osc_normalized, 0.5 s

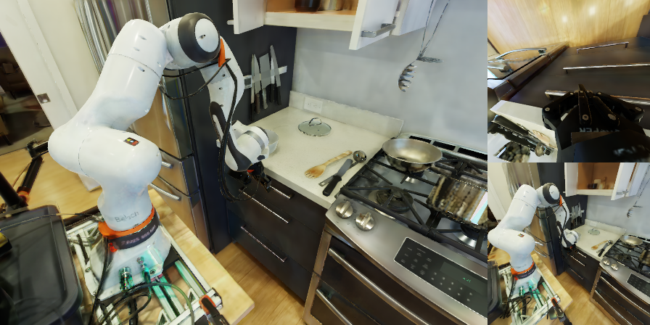R 538 31 -82, 30 -33 -89, 16 94 -30, 0. Camera -47 -517 627, 52 63 -58, 76 -65 -3

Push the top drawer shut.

[0.060, 0.002, -0.002, 0.005, -0.020, 0.014, 1.00]
